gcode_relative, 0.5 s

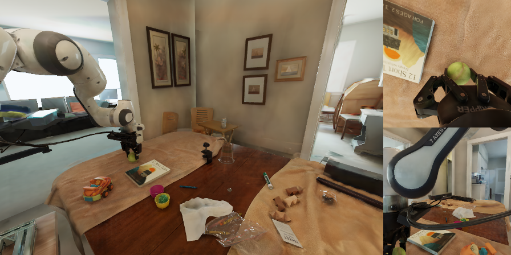R 509 412 36, 0 0 -100, -42 91 0, 63. Camera 232 -455 476, 63 72 -29, 75 -66 -1

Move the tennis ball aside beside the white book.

G91 G1 X0.3 Y0.2 Z34.9 A0.0 B0.0 C0.0 S23.0
